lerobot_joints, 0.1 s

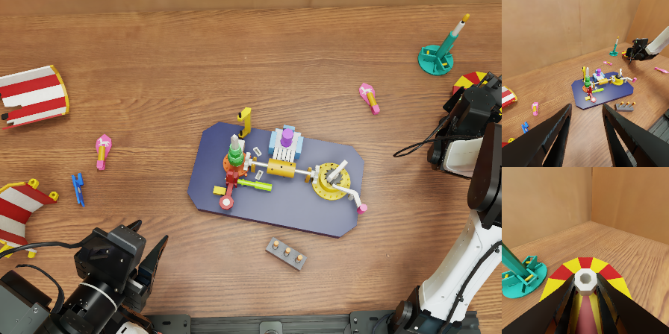R joints -19 127 56 52 24 9, 481 -487 65, 69 -66 -30, -70 -72 -2, 26. L joints 52 28 52 -97 65 73, 141 181 279, 79 -45 -41, -50 -86 -3, 43. Camera 30 36 886, 33 -1 -94, -2 -100 0
{"right_j1.pos": -18.8, "right_j2.pos": 126.7, "right_j3.pos": 55.7, "right_j4.pos": 52.0, "right_j5.pos": 24.2, "right_j6.pos": 9.4, "right_grip.pos": 28, "left_j1.pos": 52.4, "left_j2.pos": 28.0, "left_j3.pos": 52.4, "left_j4.pos": -96.7, "left_j5.pos": 65.0, "left_j6.pos": 72.8, "left_grip.pos": 47}

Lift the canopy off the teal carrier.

{"right_j1.pos": -18.2, "right_j2.pos": 129.2, "right_j3.pos": 53.8, "right_j4.pos": 53.2, "right_j5.pos": 25.4, "right_j6.pos": 10.7, "right_grip.pos": 0, "left_j1.pos": 52.4, "left_j2.pos": 28.0, "left_j3.pos": 52.4, "left_j4.pos": -96.7, "left_j5.pos": 65.0, "left_j6.pos": 72.8, "left_grip.pos": 47}
